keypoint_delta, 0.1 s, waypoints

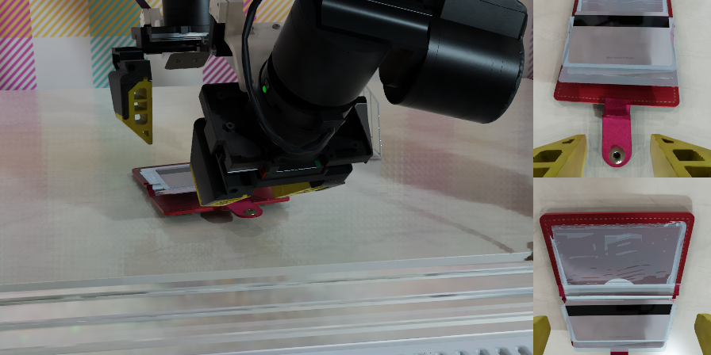R -57 143 614, 3 100 -8, 93 0 37, 92. L -11 162 498, -29 71 64, 92 1 40, 40. Camera 197, 0 30 95, 100 0 0

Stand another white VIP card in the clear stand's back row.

R498507500497501497506500501 L496517506496501498504501502
